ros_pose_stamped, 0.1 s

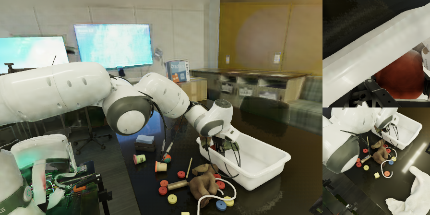R 818 163 36, 21 31 -93, 39 84 37, 62. Camera 261 -432 555, 36 88 -30, 92 -40 -7
pose: {position: {x: 0.8177, y: 0.1635, z: 0.0355}, orientation: {x: 0.218, y: 0.957, z: 0.177, w: 0.071}}
gripper: {position: 0.0624}

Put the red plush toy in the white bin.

pose: {position: {x: 0.8175, y: 0.1625, z: 0.0367}, orientation: {x: 0.219, y: 0.957, z: 0.177, w: 0.071}}
gripper: {position: 0.0223}
